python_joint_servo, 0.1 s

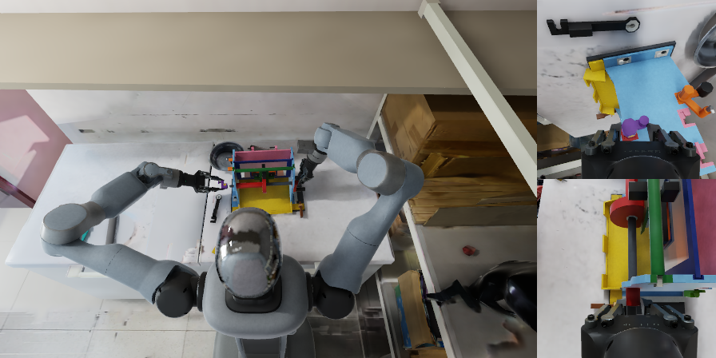R joints -95 -70 45 92 81 -3 -55, 490 -162 175, 1 26 -97, 100 5 2, 22. L joints 106 28 -55 -95 109 21 -49, 479 169 170, 17 -85 -50, 97 5 25, 39. Camera -174 -43 1177, 56 1 -83, 1 -100 -1
right.servo_j([-1.650, -1.213, 0.787, 1.599, 1.414, -0.051, -0.953])
right.gripper.move(0.022)
left.servo_j([1.857, 0.483, -0.961, -1.664, 1.908, 0.371, -0.854])
left.gripper.move(0.039)

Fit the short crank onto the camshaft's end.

right.gripper.move(0.000)
left.servo_j([1.862, 0.492, -0.965, -1.674, 1.908, 0.367, -0.837])
left.gripper.move(0.000)
